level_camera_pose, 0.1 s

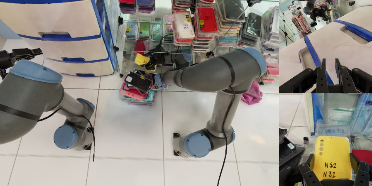R 25 850 532, -85 49 19, 17 -7 98, 73. L -484 586 416, 83 26 49, -43 86 28, 22. Camera 945, 0 94 33, 100 -1 0
R506712383415549519517493598073 L379647354583526549457586528022

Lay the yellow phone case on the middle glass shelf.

R509708382413541527519478596033
